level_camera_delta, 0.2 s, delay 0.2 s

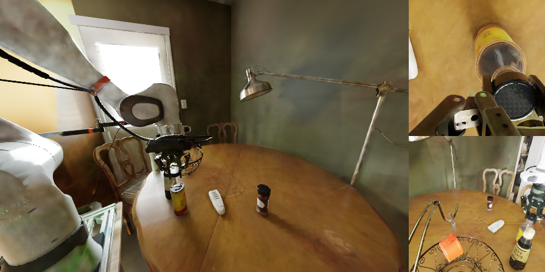R -136 277 414, 0 100 0, -99 0 -14, 39. Camera 466, -2 27 96, 100 6 0

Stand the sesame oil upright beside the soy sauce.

R500499500500500500526
